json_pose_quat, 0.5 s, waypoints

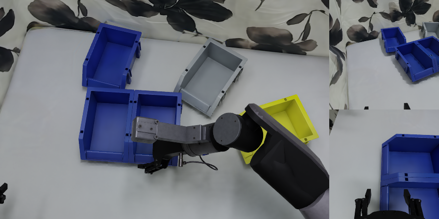R 349 110 97, 5 68 -73, 100 -6 1, 64. L 262 431 166, 76 -30 -58, -38 -92 -3, 70. Camera 147 63 850, 38 0 -93, 1 -100 0
{"right": {"position": [0.349, 0.110, 0.097], "rotation": [0.247, -0.677, -0.638, -0.272], "gripper": 0.064}, "left": {"position": [0.262, 0.431, 0.166], "rotation": [0.077, 0.870, -0.181, 0.453], "gripper": 0.070}}

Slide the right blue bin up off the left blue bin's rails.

{"right": {"position": [0.346, 0.121, 0.038], "rotation": [0.251, -0.677, -0.637, -0.269], "gripper": 0.041}}
